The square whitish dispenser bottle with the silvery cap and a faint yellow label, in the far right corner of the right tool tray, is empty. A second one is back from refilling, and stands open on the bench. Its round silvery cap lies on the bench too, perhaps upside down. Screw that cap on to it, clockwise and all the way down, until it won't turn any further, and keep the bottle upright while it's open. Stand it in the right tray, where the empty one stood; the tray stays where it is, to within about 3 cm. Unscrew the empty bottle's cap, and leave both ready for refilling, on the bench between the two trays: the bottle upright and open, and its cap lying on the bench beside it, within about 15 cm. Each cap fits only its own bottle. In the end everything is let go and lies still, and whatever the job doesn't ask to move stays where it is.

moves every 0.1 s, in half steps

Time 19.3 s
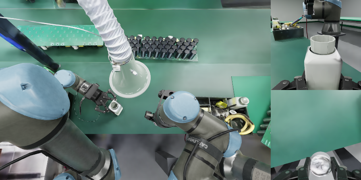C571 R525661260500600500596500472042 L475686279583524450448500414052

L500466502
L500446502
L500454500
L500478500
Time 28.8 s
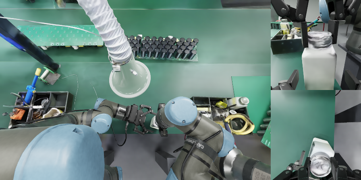C571 R531670261501600499501499400042 L528685260593524473473499404088

R644508513
R652510501
R635510488
R591508486
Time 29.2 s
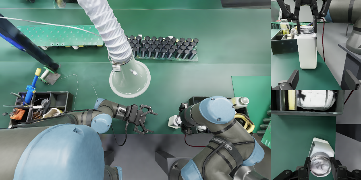C571 R554671262501600499501499400042 L528685260593524473473499404088

R543504490
R510502496
hold
hold
hold
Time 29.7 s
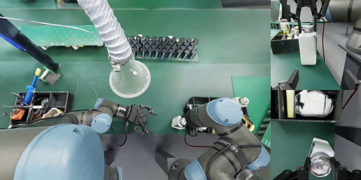C571 R559671261501600499501499400042 L528685260593524473473499404088

R502500498500500502521
R502500498500500502521
R502496500500500500521
R500492500500500500515
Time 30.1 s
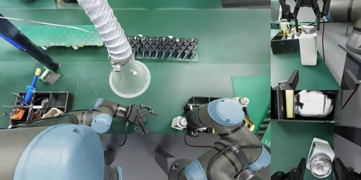C571 R560671261500600499501499400062 L528685260593524473473499404088

R500454502500504500500
R498420502502508500500
R498430502502508500500
R500470500
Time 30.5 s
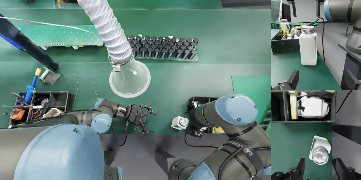C571 R559661261500600500497500400062 L528685260593524473473499404088

hold
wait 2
R504498504
R513492515
R528486533
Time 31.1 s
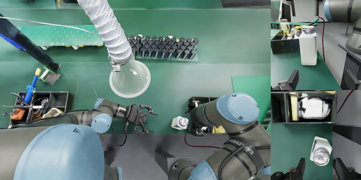C571 R561660262500600500497500400062 L528685260593524473473499404088

R548478552
R569478565
R591476574
R614482580
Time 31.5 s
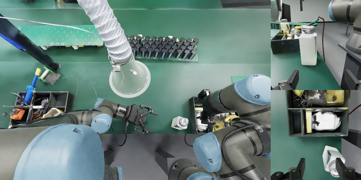C571 R574657274500600500497500400062 L528685260593524473473499404088

R638488581
R661498574
R677506561
R686514541
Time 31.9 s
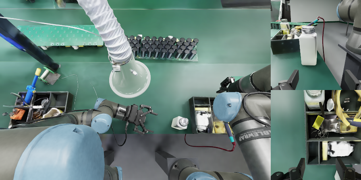C571 R603656286500600500497500400062 L528685260593524473473499404088

R685520523
R674524506
R652524495
R619522488
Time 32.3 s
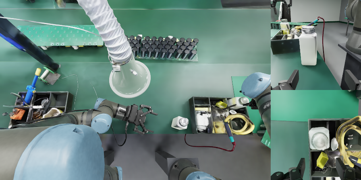C571 R633661288500600500497500400062 L528685260593524473473499404088

R575514490
R534506496
R510500500
hold
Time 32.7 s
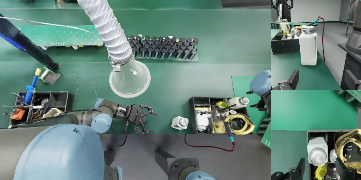C571 R640662287500600500497500400062 L528685260593524473473499404088

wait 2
R498518504
R494554506
R492572506
R494548504
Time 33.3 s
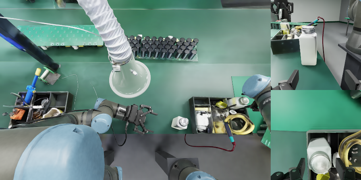C571 R639670287500600500497500400062 L528685260593524473473499404088

R496516502
hold
hold
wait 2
R498500500500500500460
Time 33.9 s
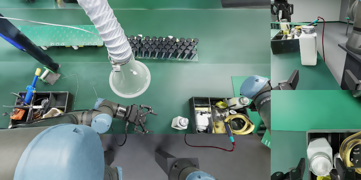C571 R639671288500600500497500400062 L528685260593524473473499404088

R500500500500500500460
R500500500500500500460
R500500500500500500460
R500496498500500500460
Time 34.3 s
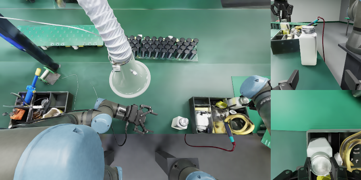C571 R639671288500600500497500400042 L528685260593524473473499404088

R500492498500500500460
R504458500500500500460
R508426502
R508390502
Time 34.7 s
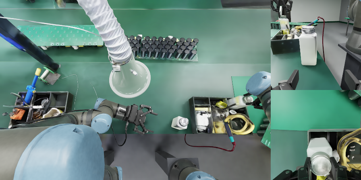C571 R639663288500600500497500400042 L528685260593524473473499404088

R506380498
R504376500
R504384500
R482390505500514500490
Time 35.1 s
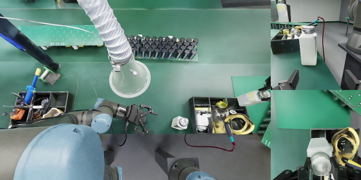C571 R639644288500600500497500400042 L528685260593524473473499404088

R462390508500530500490
R431398513500540500490
R421410514500542500490
R443446509500526500490
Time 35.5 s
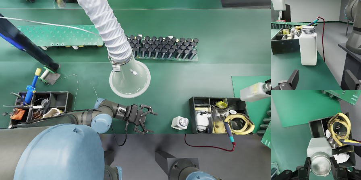C571 R628625289499600499474499403042 L528685260593524473473499404088

R478476505500512498490
hold
hold
hold
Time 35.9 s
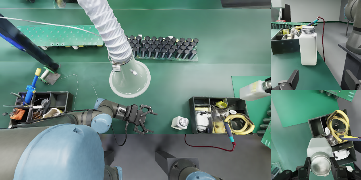C571 R626623290500600499472499404042 L528685260593524473473499404088

hold
R494500504
R472502509
R441508515
R409512520
R381516520
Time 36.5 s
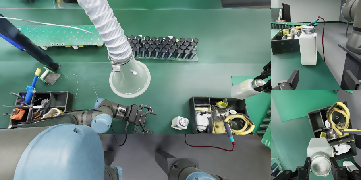C571 R615625292500600499472499404042 L528685260593524473473499404088

R357520515500502500490
R340524506
R330528496
R325532482500502500490
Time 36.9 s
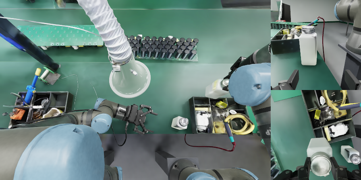C571 R586629293500600499471499404042 L528685260593524473473499404088

R325536468
R330540452500504500490
R339542440
R351544429
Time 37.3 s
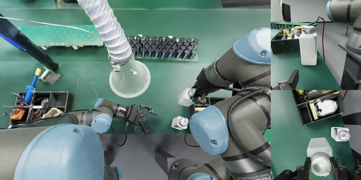C571 R556636284500600499469499405042 L528685260593524473473499404088

R368544424500502500490
R386544420
R404542421
R421540426502502500490
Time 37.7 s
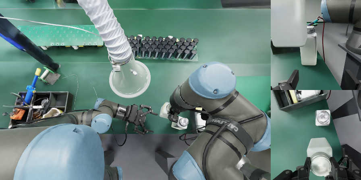C571 R535644270500600499468499405042 L528685260593524473473499404088

R437536433
R453530446
R466522458
R481514475
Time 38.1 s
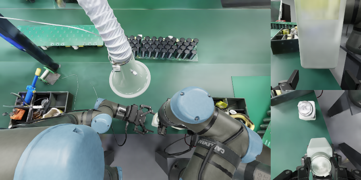C571 R527649261500600500467500406042 L528685260593524473473499404088

R492506490
hold
hold
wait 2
R496528504
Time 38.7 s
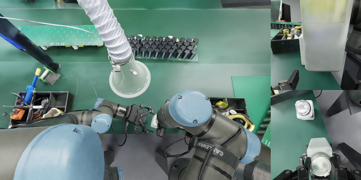C571 R526650260500600500467500406042 L528685260593524473473499404088

R490590506
R494644504
R500634498
R504572498
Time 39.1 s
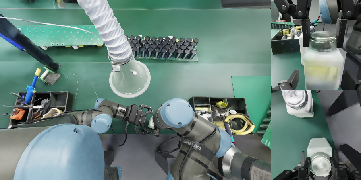C571 R526670260500600500467500406042 L528685260593524473473499404088

R502520498
hold
hold
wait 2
L500500500500500500460
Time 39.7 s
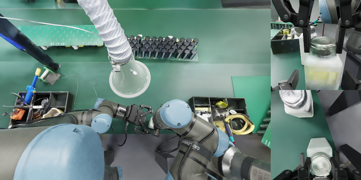C571 R526671260500600500467500406042 L528685260593524473473499404088

L500498500500500500460
L500500500500500500460
L500500500500500500460
L500500500502500500460
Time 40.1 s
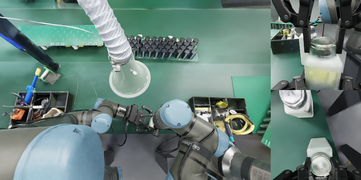C571 R526672260500600500467500406042 L528685260593524473473499404055

L500500500500500500460
L500500500500500500460
L500500500500500500460
hold
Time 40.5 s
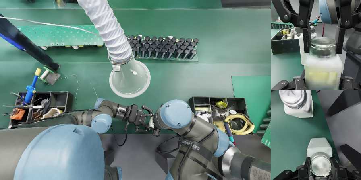C571 R526672260500600500467500406042 L528685260593524473473499404055

hold
R500500502500484500490
R500500502500466500490
R500500500500430500490
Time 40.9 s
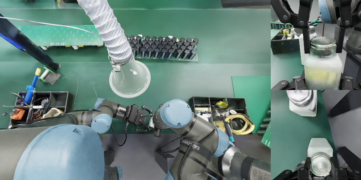C571 R526672260500600500481500402042 L528685260593525474473500404055

R500500500500410500490
R500500500500392500490
R500500500498388500490
R500500500500388500490
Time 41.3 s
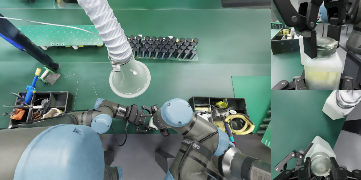C571 R526672260500600500545500411042 L528685260593525473473500404055

R500500500500392500490
R500500500500418500490
R500500500498440500490
R500496500498468500490
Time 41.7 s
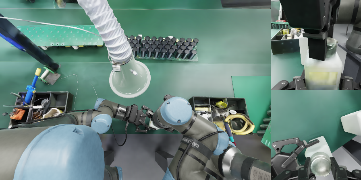C571 R526672260500600500580500440042 L528685260593525473473500404055

R500492500500480500490
R500480500500484500490
R500472500500480500490
R500458500500478500490
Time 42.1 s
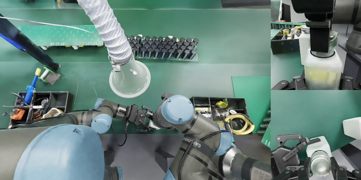C571 R526668260500600500588499453042 L528685260593524473473500404055

R500450500500478500490
R503438514500486500490
R509434526500494500490
R514438543
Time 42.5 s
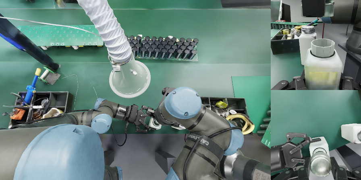C571 R527657263500600500592500460042 L528685260593524473473500404055

R518444549
R512468535
R507486514
hold
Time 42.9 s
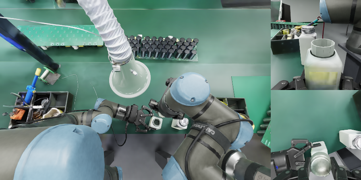C571 R529652269500600500591500460042 L528685260593524473473500404055

hold
R498508504
R493528518500510500490
R490558536500522500490
R492586550500534500490
R499610558500542500490
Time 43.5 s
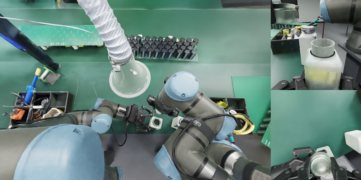C571 R527662275500600500585500447042 L528685260593524473473500404055

R507624558500546500490
R519632553500550500490
R530632543500548500490
R539622532498546498490
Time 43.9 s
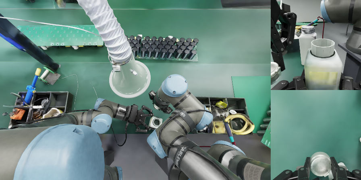C571 R530685284500600500565500424042 L528685260593524473473500404055

R539606522498540498490
R533580512498532500490
R524552505500520500490
R512522501500510500490
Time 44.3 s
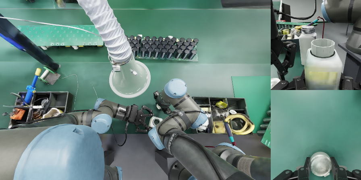C571 R535699286500600500551500414042 L528685260593524473473500404055

R504506500
hold
hold
hold
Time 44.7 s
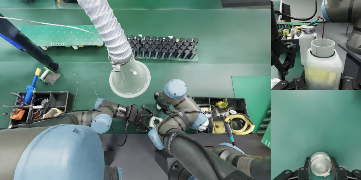C571 R536699286500600500550499413042 L528685260593524473473500404055

R502500500500500500521
R500500500500500500521
R500496500500500500521
R500492500500500500515
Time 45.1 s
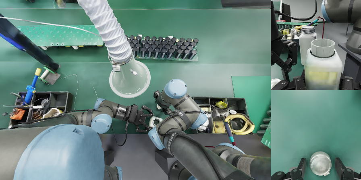C571 R536699286500600499550499413061 L528685260593525473473500404055

R500462500
R498436502
R498400502502510500500
R498388502500520500500
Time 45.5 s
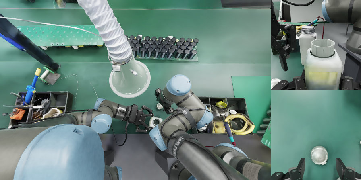C571 R536690286500600499549499413062 L528685260593525473473500404055

R498376502500528500500
R498378502500528500500
R500376500502528502500
R500376500502526500500
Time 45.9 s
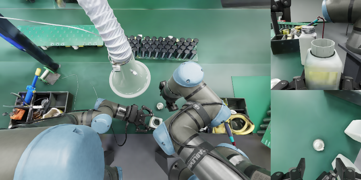C571 R536665286500600500531500405062 L528685260593525473473500404055

R498420500500516500500
R498466500500508500500
hold
hold
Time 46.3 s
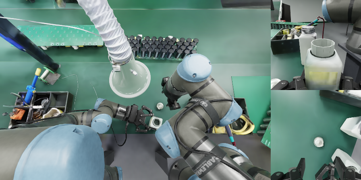C571 R536658286500600500526500403062 L528685260593525473473500404055

hold
hold
L500500500500500500534
L500498500500500500534
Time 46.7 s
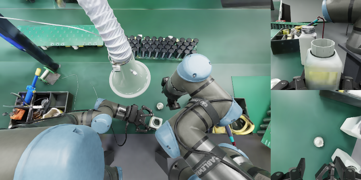C571 R536658286500600500526500403062 L528685260593525474473500404059

L500500500500500500534
L500500500500500500525
L488492501500500500514
L476484505
